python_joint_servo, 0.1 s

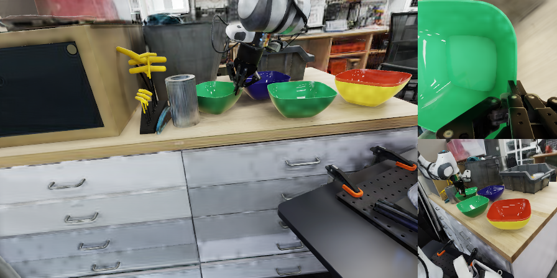R joints 44 6 -25 -138 21 162 -121, 549 187 82, 31 18 -93, -81 -46 -36, 3. Camera -96 566 300, 82 -33 -47, -41 -91 -8
arm.servo_j([0.771, 0.109, -0.430, -2.407, 0.374, 2.835, -2.110])
arm.gripper.move(0.003)

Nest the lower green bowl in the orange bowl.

arm.servo_j([0.782, 0.004, -0.469, -2.413, 0.194, 2.754, -1.969])
arm.gripper.move(0.000)
